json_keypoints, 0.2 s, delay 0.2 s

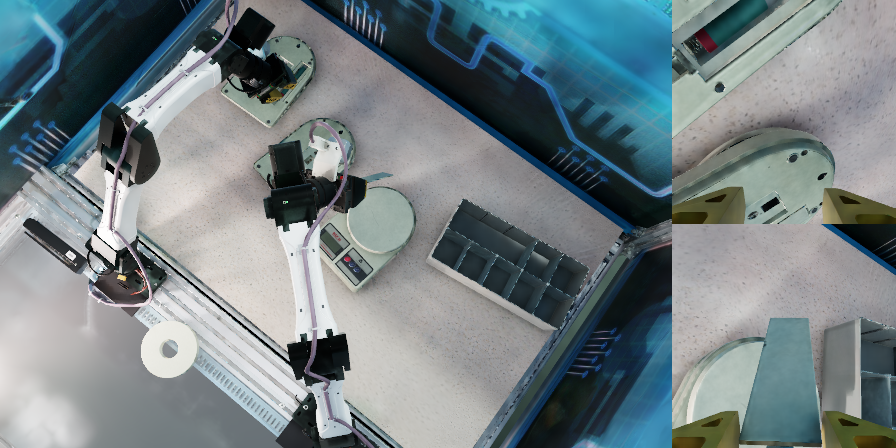R 407 -27 229, 69 -27 -67, 19 -83 52, 28. L 512 245 123, 34 -35 -88, 79 -39 46, 29. Camera 138 -195 1281, 17 13 -98, 62 -79 0
{"right": {"points": [324.8, 5.3, 310.1, 402.8, -6.9, 216.5, 411.9, -47.2, 241.8]}, "left": {"points": [471.9, 286.5, 227.9, 531.7, 235.3, 134.1, 493.1, 254.5, 111.6]}}

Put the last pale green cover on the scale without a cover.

{"right": {"points": [317.1, 59.5, 293.2, 403.8, 54.5, 207.6, 417.3, 23.0, 234.1]}, "left": {"points": [444.7, 290.5, 267.9, 497.9, 211.1, 188.9, 457.7, 243.1, 154.1]}}
